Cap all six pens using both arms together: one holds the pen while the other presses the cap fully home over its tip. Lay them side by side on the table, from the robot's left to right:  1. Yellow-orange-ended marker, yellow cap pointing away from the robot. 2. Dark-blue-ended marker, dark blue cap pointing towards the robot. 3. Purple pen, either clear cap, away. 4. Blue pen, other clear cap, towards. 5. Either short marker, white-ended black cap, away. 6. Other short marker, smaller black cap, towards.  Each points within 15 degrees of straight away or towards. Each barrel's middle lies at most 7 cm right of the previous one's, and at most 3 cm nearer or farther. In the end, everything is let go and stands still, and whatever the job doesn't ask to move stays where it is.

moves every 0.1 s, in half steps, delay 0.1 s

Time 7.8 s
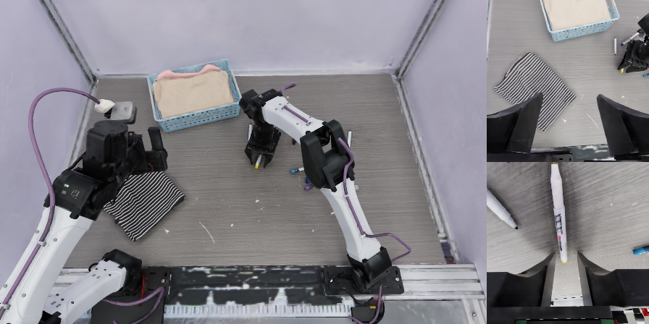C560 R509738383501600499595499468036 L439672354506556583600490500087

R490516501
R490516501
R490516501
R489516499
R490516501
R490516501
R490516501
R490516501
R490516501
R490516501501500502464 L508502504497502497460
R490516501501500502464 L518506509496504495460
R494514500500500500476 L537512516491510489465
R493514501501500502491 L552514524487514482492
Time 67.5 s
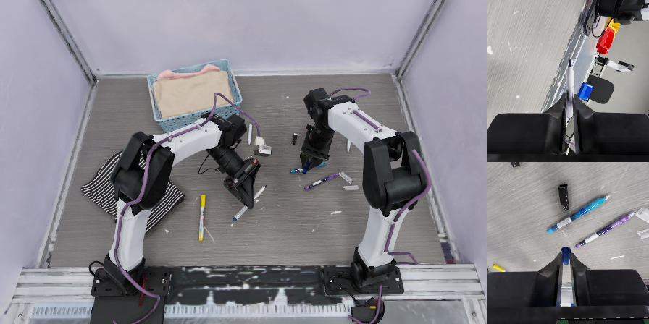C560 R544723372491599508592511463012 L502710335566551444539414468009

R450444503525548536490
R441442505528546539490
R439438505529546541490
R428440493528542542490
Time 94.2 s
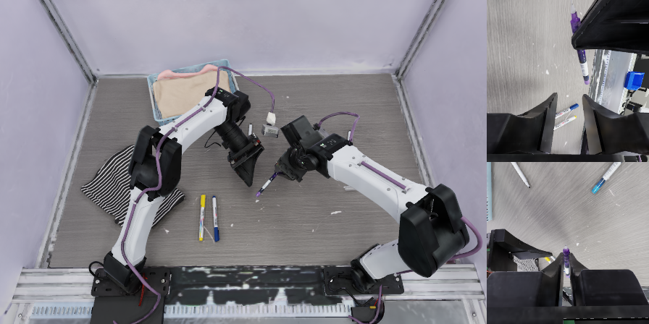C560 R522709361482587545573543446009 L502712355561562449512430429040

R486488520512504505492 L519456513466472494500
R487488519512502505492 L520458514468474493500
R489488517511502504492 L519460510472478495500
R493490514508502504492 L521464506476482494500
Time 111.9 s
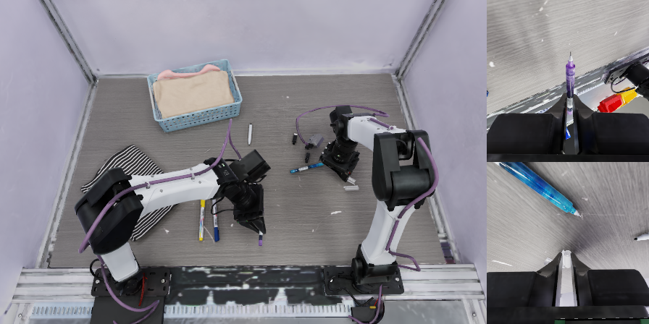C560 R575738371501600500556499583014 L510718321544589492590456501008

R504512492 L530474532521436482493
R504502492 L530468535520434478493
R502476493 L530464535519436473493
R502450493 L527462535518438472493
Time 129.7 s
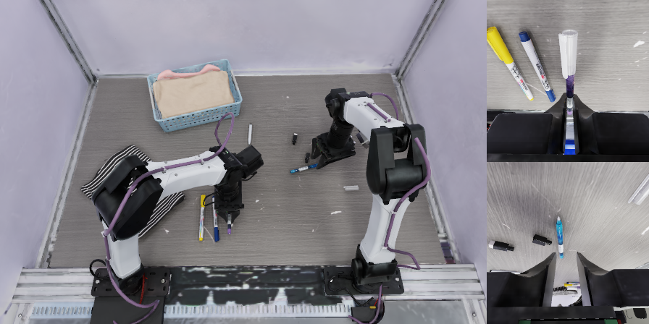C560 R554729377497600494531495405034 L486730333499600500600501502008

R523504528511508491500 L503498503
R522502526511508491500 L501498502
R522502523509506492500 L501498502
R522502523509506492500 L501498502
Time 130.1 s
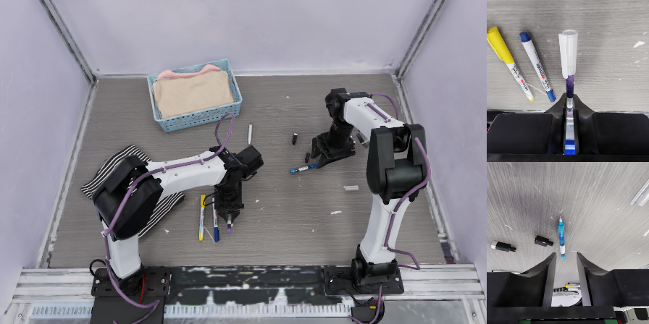C560 R554729378497600495530496405034 L486730333499600500600501502008

R520502520508506494500
R513502515506504495500
R506500510 L501498502
R501500504 L501498502
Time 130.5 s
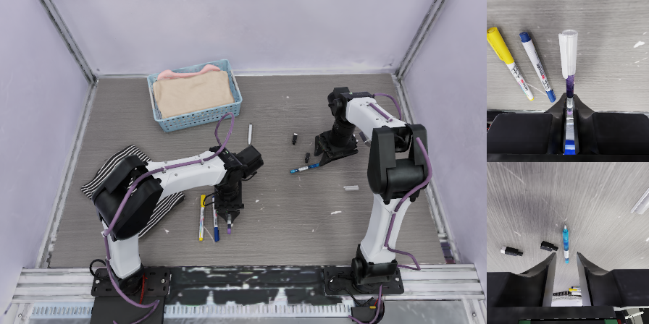C560 R556729380500600498527498404034 L486730333499600500600501502008

L501498502
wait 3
R500510500 L503506500
R503520500 L501516502
R504536502 L503528500
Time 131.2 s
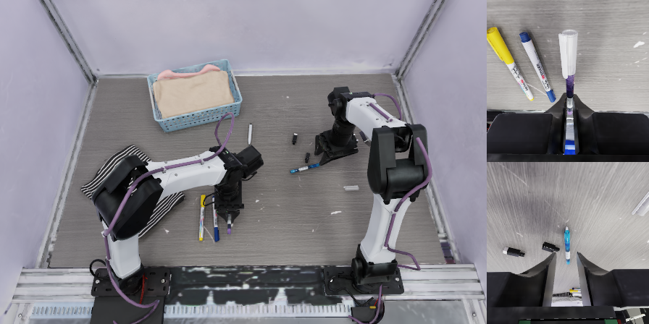C560 R557729381501600499527499404034 L486730333499600500600501502008

R504550499 L500538500
R503554497 L500542500
R502556499 L503544500
R500552497 L500538500
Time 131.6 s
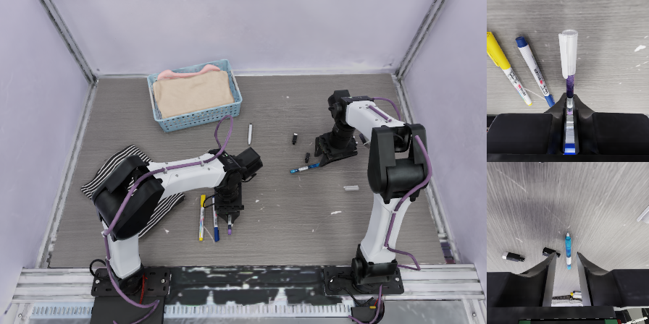C560 R557733381501600501527501404034 L487733333501600501600499502008

R500548497 L499532498
R500546497 L497526497497500503520
R502544496 L497522497497500503520
R500538494 L496522495495500504518
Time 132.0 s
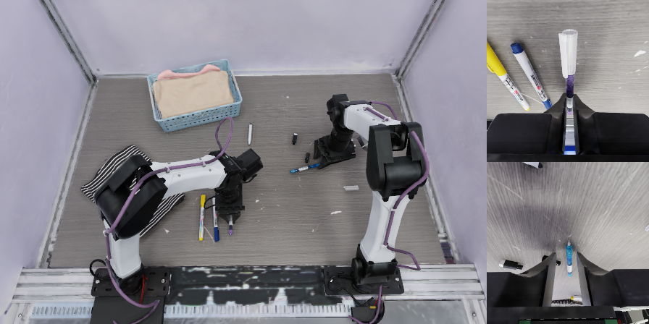C560 R557737381501600501527501404034 L487735334502600502600498502017

R502532493 L495518494
R502528493 L496500495
R501528492 L497480497
R501528492494498500465 L503454500497500497500
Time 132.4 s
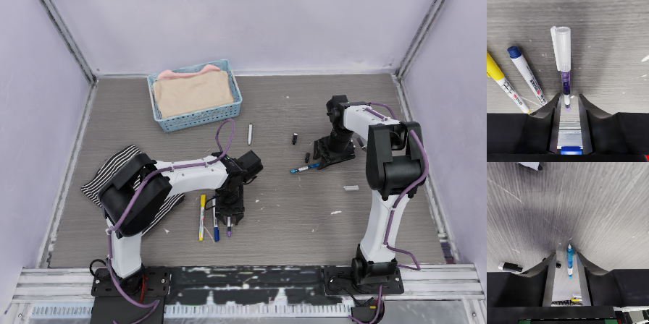C560 R557738382500600502527501404034 L487737334500600501600500502027

R501528492494498500465 L507430502495502494500
R502526496496498501476 L521414509488504479500
R500500500500500500492 L500500500500500500500
R500500500500500500492 L500500500500500500500
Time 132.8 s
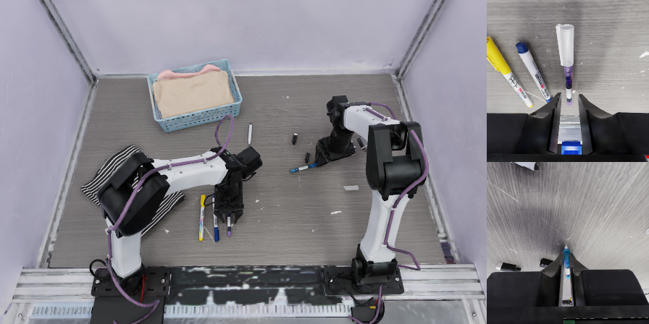C560 R557738381500600501527500404009 L486733335501600498600499502027

R500500500500500500492 L495510491
L505496496
L507492499
L507492499
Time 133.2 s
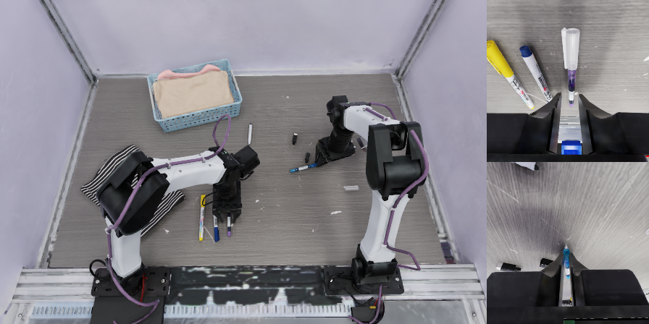C560 R557738381500600501527501404009 L485735334500600497600500503027

R500490500 L511486501499500496514
R500478500 L514480501496500493514
R500452500 L521464506493502485510
R498426501 L526452509489502478500
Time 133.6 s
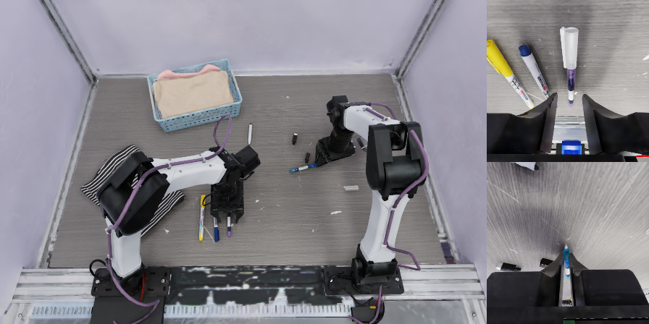C560 R557738381500600501527500404009 L485735334500600497600500502040

R480402501505488506492 L534434516486504468500
R460386499509476511492 L537422522484506459500
R443394491514462517492 L539410525483508452500
R426406481512452521492 L545404525483510446500
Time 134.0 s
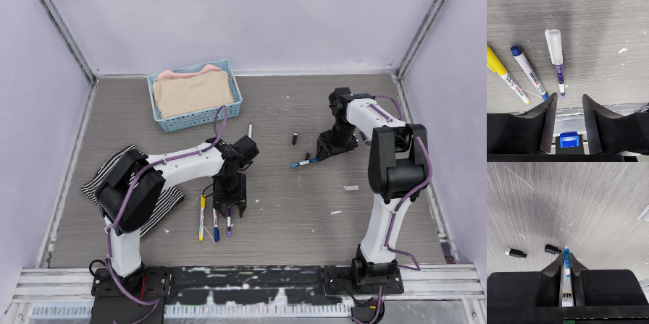C560 R556729382499600503530503405009 L489729337511599492599489503040

R417424473512446524492 L545402525487512441500
R416430474512444524492 L546402527488514437500
R418434477516444526492 L544406528493514436500
R418432477519444526492 L544406531496514433500
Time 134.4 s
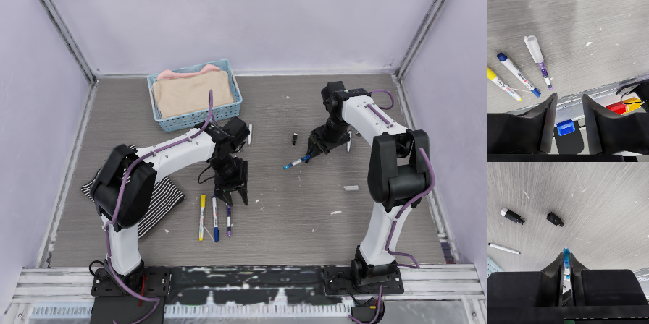C560 R547721379491599506549510414009 L494720342532593484595468503040

R418434477520444527492 L542412535500516432500
R418438477522444526492 L542416538504516431500
R417444476523444528492 L542422543509516430500
R417450476523444528492 L542430546513514429500
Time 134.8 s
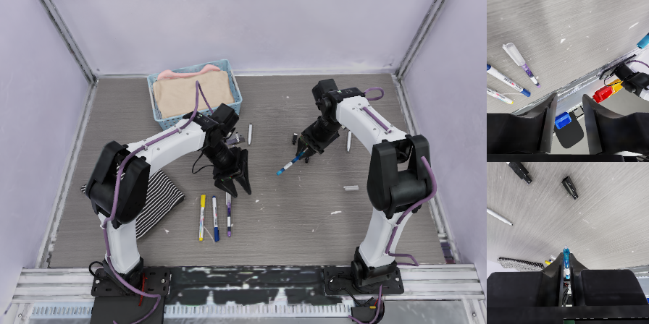C560 R538715376480598509567520428009 L497712347552583480585447501040

R417454473525444529492 L542440546514514430500
R420460471525444529492 L540448547516514432500
R422468469525446526492 L538464536514514439500
R424470472523450525492 L535478526513514447500
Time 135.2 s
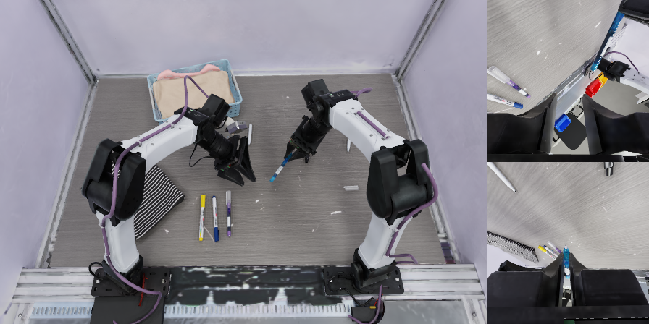C560 R528712372469594511579532448009 L500706353571568482568427496040

R438472479521460522492 L529486515509512458500
R446478485518466521492 L525490505507510468500
R454482489517472520492 L524492503506508474500
R454484489515474518492 L520494499503508479500
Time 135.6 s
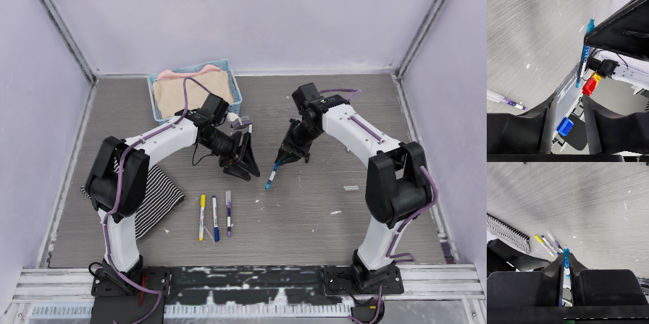C560 R521712369462592511584540463009 L504706356580558482557418491040

R456482488514476517492 L520496496500506482500
R459482492513480515492 L513494497500506484500
R464486494510484515492 L512492495498504486500
R466490497509486514492 L509490492497506487500
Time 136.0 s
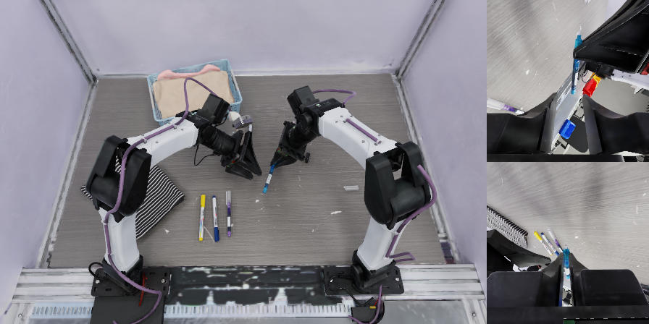C560 R518713368458590511585543471009 L505706357581556483555417489040

R468492496508488512492 L508492491497506487500
R469490495508488512492 L507492489498506488500
R474490494506490510492 L508492491498506488500
R476488494505490512492 L506492492498504491500
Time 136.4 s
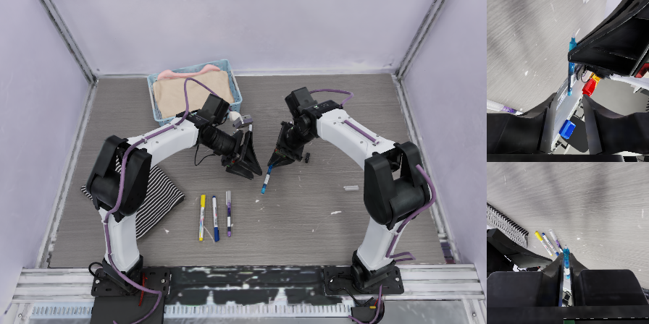C560 R516713369457590512585545473009 L506706357582554483553416489040

R478486495503492510492 L505494493499504493500
R479484497503492510492 L503496495
R481486496503492510492
R482486497505492509492
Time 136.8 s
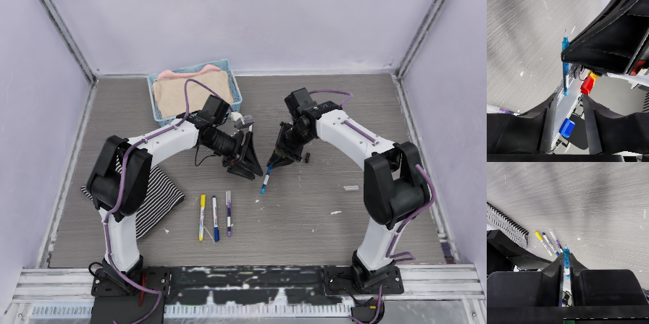C560 R516713368456589512585546474009 L506705356584551481550414488040

R486488499504494507492
R492490499504496505492
R497492500
R500494500
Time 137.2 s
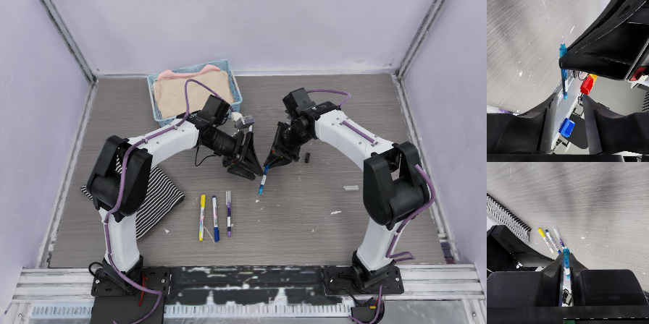C560 R514713368453587511584549477009 L506705356584551480549414488040

R502496499
hold
hold
R502504499
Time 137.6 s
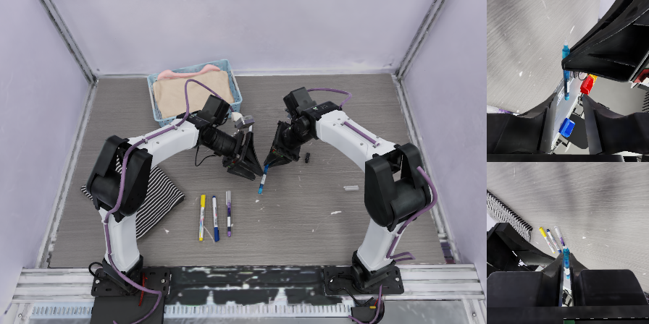C560 R513711368452587512584550478009 L506705356584551480549414488040

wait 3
L506506500
L513512497
L522518495
L527524495
L530528498
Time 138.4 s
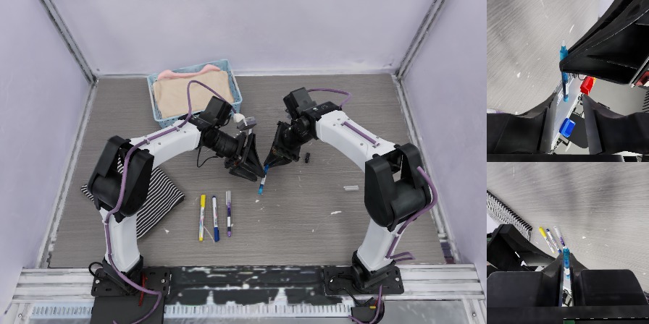C560 R513712368452587512584550478009 L508706355584550479549414488040

L528528502498496501500
L521520506500494500494
L512512508501494502494
L506506510501494502495
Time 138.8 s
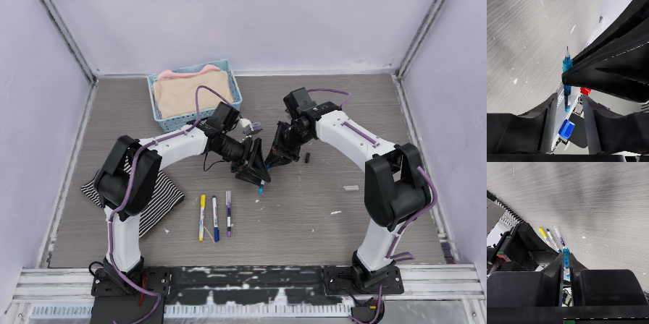C560 R513712368452587512584550478009 L512709353584550478549414489037

L505502512
L503500510
L502502509
L502500509503498500465
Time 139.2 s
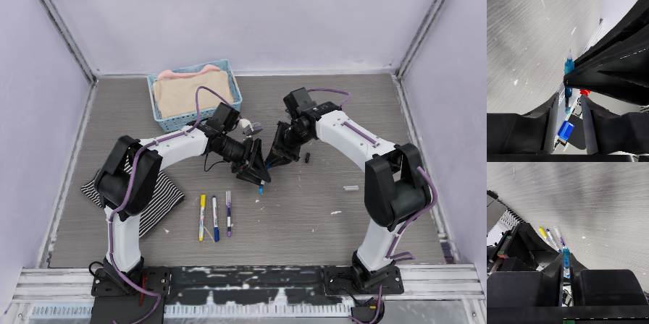C560 R513712368452587512584550478009 L512710354584551479550414490035

L502500506503500500465
L501500504502500499478
L503498503502500499493
L501498502502500499493
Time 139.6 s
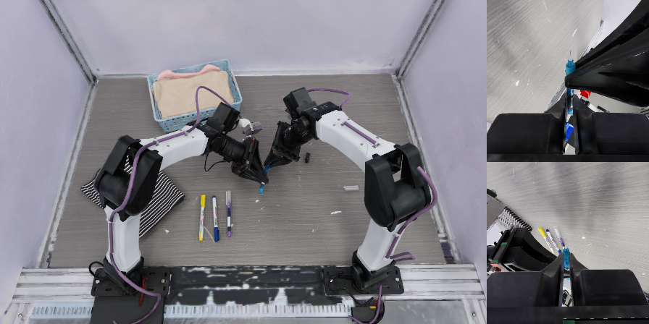C560 R514712368452587512584549478009 L512710354584551480550414490008

L501498502502500499493
R500500500497500500518
R500500500497500500518
R500500500497500500516
hold
R506490498
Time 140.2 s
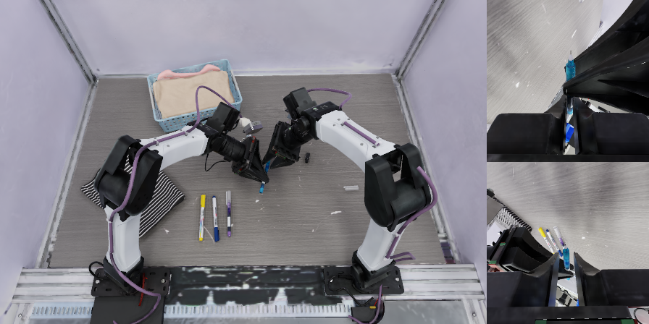C560 R514712368452587512584549478025 L513710355584551481550414489008

R512478498
R528458500499504498500
R544436505500506500500
R566434510497518497500 L496502493498504501493
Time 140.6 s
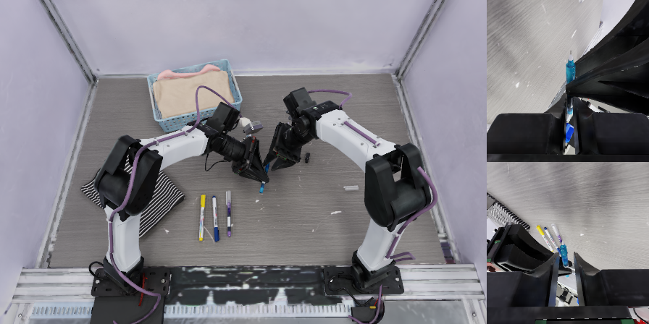C560 R515711366454588510585547476025 L513710355584551481550414489008

R588434515496528493500 L497504487500508503493
R576448509496526493500 L496504485500510503493
R580466505494532490513 L495508473501518504493
R586478506490538488513 L495508463503526503493
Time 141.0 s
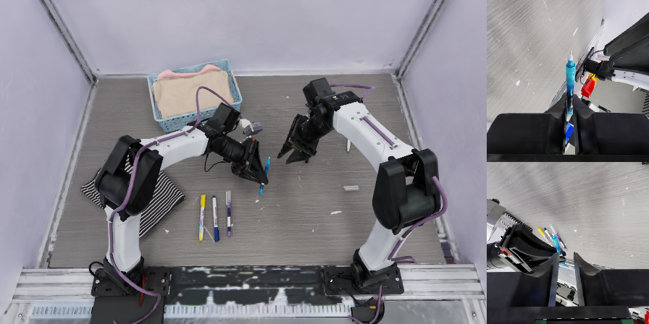C560 R526705369457590512583544465027 L512711353583552479551415489008

R569482504491532489510 L495502470504524502493
R576488504490538488500 L491500455503534500493
R582494501488542486500 L485498442503544500493
R592498498487548485500 L482492426500554497493
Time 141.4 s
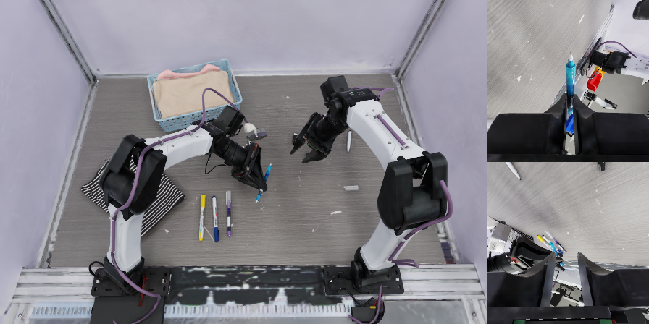C560 R536704370464592513578537450038 L511713349579555471552416482008

R601504493486552483500 L476488413496560495493
R603514486482554481500 L473480413492556494493
R599520481482554481500 L471474420491550492493
R597524476480554483500 L474472435489538491493
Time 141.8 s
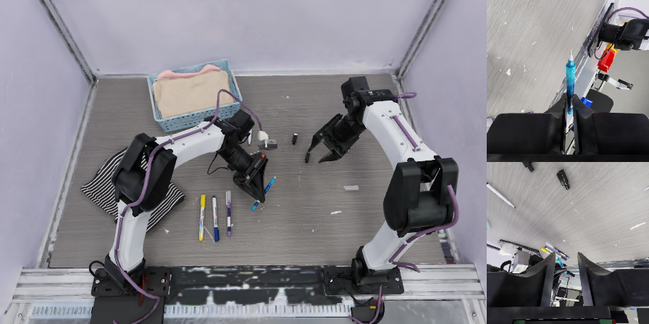C560 R549705370473595514566529431038 L510714340569556454546417468008

R597526473482556481500 L479470450489530491493
R598528470482556481500 L487474466491520492493
R595530470482556481500 L492476478494512492493
R594536465482556481500 L497478484494506492493
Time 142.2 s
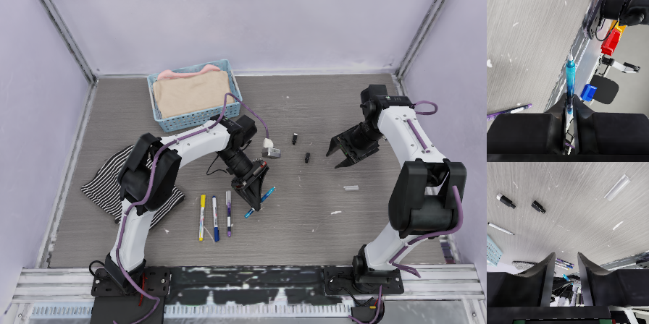C560 R562710368483598511548518414038 L507712334562554444541416464008

R591540462480556480500 L500480487492504494493
R566528470487540485500 L501480489492504494493
R562530474490538485500 L501480489493502495493
R557532475493534485500 L501482492493502495493
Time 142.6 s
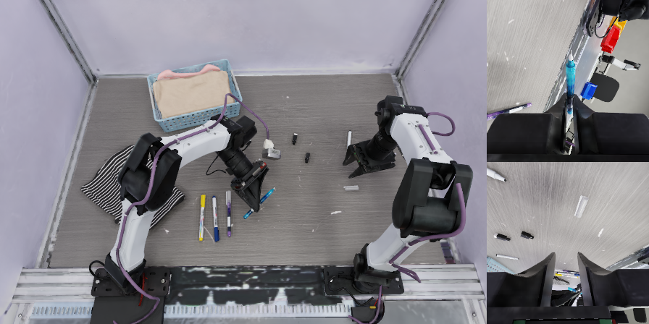C560 R574716363491600504527506404038 L506712333562553442539415464008

R555534475493534485500 L503488495
R550534479494530487500 L503490497
R542530485497524487500 L503496500
R534530487498518488500
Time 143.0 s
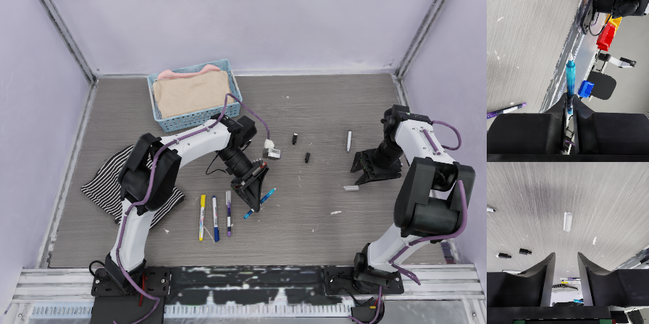C560 R579721360495600500514501401038 L507709332563550441537414466008

R531528487497516490500 L500504500
R527524488498514491500 L498504501
R523518491498512491500 L498504501
R519520492499510493500 L498504501
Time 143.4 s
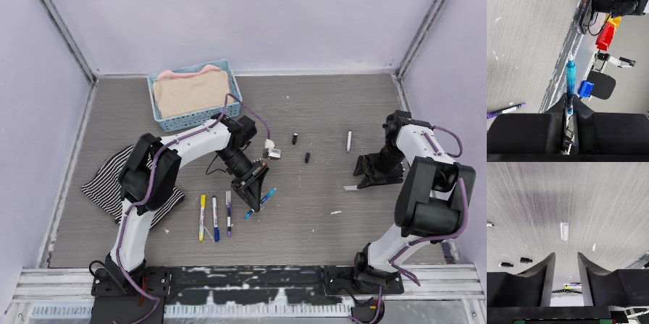C560 R581725358497600500509500400038 L507709332563550441537414466008

R516520491498508494500 L498504501
R516524491498506494500 L498504501
R516524491498506494500
R515522490498506494500
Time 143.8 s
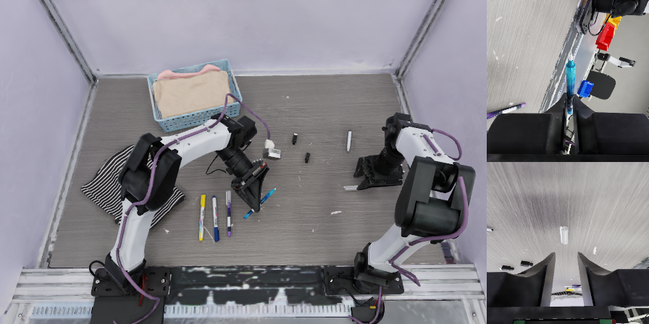C560 R582726358498600501507501400038 L507709332563550440537414466008

R515518490496506495500
R514514491496506495500
R514510491495506494500
R514510491493506495500
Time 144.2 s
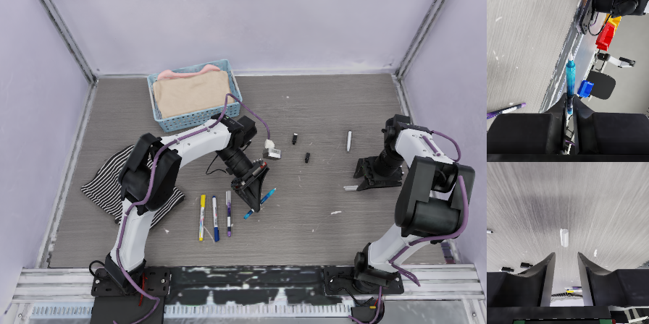C560 R582728358498600501507501400038 L507709332563550440537414466008

R514510488493506495500
R511510488495504497500
R508506491
R503504495
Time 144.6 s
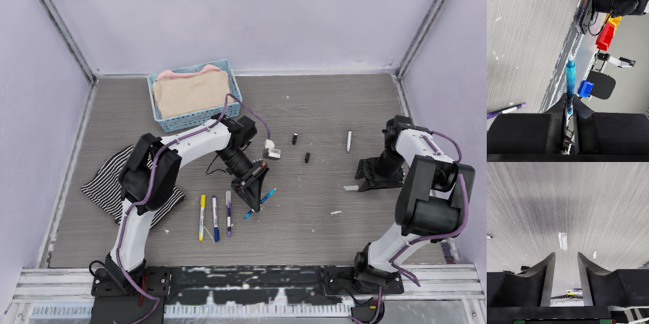C560 R583729358500600500505500400038 L507709332563550440537414466008

hold
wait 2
R494508505
R489518509
R486532512
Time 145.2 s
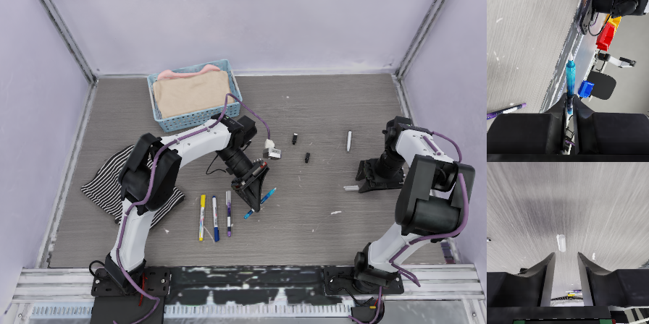C560 R584729357501600499504499400038 L507709332563550441537414466008

R488540513
R488542513
R490538513
R493532514506498500500
